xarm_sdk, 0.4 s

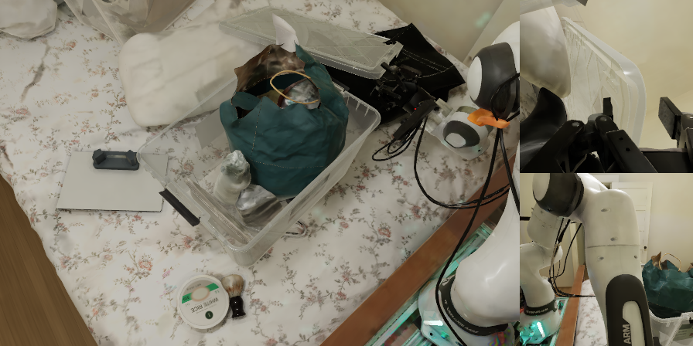R 552 -316 207, 98 13 14, -7 -41 91, 47. Camera 186 427 1069, 35 -29 -89, -64 -77 -1
arm.set_servo_cartesian([551.9, -316.3, 207.4, 81.4, -23.5, 101.0])
arm.set_gripper_position(456)

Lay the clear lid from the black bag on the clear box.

arm.set_servo_cartesian([569.7, -314.9, 202.1, 83.8, -23.3, 100.2])
arm.set_gripper_position(285)
